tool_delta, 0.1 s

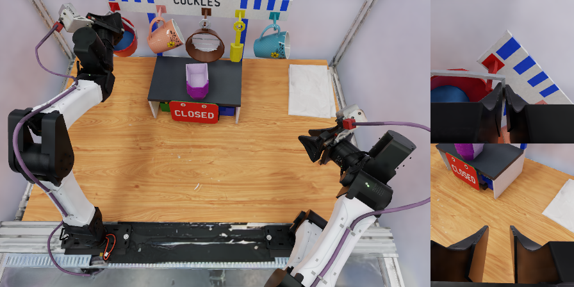R 251 594 332, -52 21 83, 84 -1 54, 29. L -292 527 695, -12 -18 98, 69 -73 -5, 5. Camera 855, 1 89 46, 100 -2 0

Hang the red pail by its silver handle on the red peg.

R500500500500500500501 L497499500500500500515
